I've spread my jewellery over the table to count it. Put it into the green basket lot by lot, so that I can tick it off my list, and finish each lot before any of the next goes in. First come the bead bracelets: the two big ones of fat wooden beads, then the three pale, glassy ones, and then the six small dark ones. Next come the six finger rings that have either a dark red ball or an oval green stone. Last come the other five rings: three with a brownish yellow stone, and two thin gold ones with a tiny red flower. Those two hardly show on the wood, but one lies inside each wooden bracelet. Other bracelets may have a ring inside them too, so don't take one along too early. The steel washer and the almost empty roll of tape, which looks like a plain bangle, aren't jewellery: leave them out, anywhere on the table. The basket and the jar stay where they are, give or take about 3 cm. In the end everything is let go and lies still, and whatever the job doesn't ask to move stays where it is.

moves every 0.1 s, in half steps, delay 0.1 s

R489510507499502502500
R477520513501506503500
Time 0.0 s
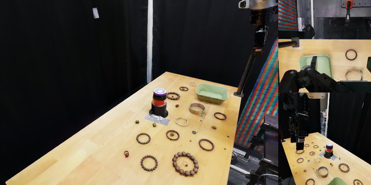C530 R622539393530595505442522422088e682447306

R455536527501510504500
R440548537500514506500
R440546537500514506500
R433548543500516506500
R428550546499518508500
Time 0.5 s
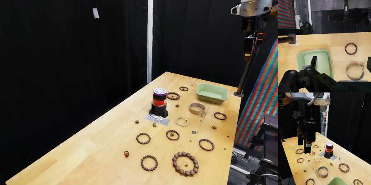C530 R615546397527596504437521425088e677446312

R423552549499520508500
R436542542500516506500
R435542544500516506500
R431544545500518506500
R423550549501518509500
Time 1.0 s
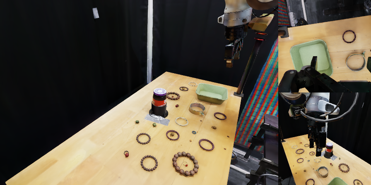C530 R604555404523597502430518431088e667446323

R434542540500516506500
R434546542500516506500
R429546544499518508500
R421550548501518509500
R434542540500516506500
